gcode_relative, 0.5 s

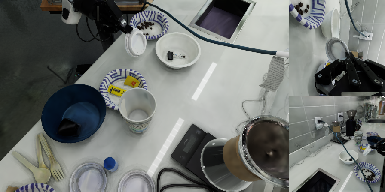R 518 194 125, 51 83 -24, 12 21 97, 7. Camera 959 240 540, -46 1 -89, 1 100 0

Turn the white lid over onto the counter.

G91 G1 X0.7 Y-0.2 Z-1.5 A0.6 B0.0 C-0.7 S0.3
